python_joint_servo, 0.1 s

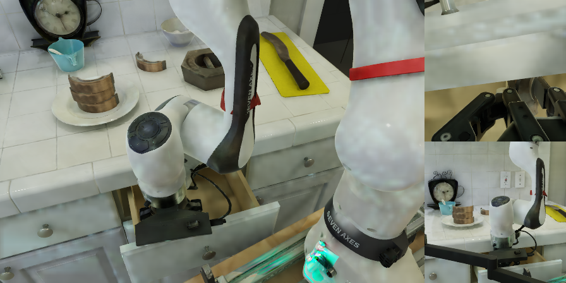R joints 8 32 23 -147 -90 159 138, 266 230 53, 10 -11 -99, 37 93 -6, 27. Camera -130 374 714, 62 -38 -69, -51 -86 1
arm.servo_j([0.144, 0.551, 0.394, -2.573, -1.578, 2.780, 2.414])
arm.gripper.move(0.027)

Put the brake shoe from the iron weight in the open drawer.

arm.servo_j([0.157, 0.543, 0.394, -2.576, -1.574, 2.752, 2.413])
arm.gripper.move(0.000)
